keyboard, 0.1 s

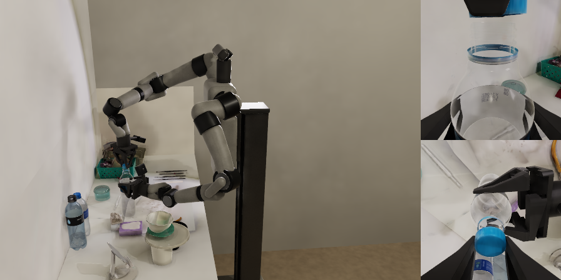R -359 691 1588, 0 100 0, 80 0 -60, 29. L -369 779 1594, -87 -5 49, 49 0 87, 57. Base. Camera 935, 0 34 94, 100 0 0

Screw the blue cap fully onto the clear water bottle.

R> x29 L> x40
